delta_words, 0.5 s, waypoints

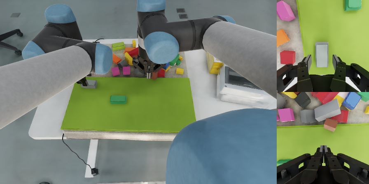R 25 536 458, -1 100 0, 100 1 -7, 1. L -233 566 467, 0 100 0, -10 0 -99, 46. Camera 625, -3 82 57, 100 3 0

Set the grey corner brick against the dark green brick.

R right 4 down 51 near 10 tipaway 0 close 1 L left 1 down 25 tipaway 0 open 1
